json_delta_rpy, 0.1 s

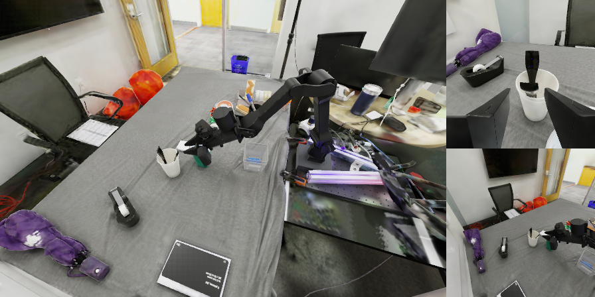R 507 225 180, 87 36 -34, 36 -93 -7, 36. Camera 243 611 667, 20 -64 -74, -95 -30 0

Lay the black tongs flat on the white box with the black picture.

{"arm": {"position": {"x": 0.8, "y": -0.3, "z": -4.7}, "rotation": {"roll": 0.2, "pitch": -0.8, "yaw": 0.0}, "grip": 0.53}}
